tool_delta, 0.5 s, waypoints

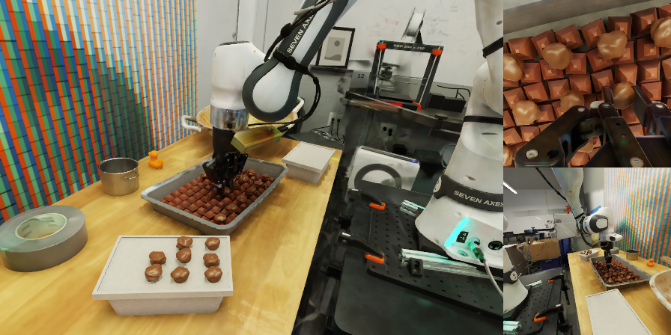R -34 370 636, 0 100 0, -64 0 -77, 21. Camera 414, 4 43 90, 100 -9 0

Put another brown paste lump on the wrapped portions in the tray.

R502500498500500501499
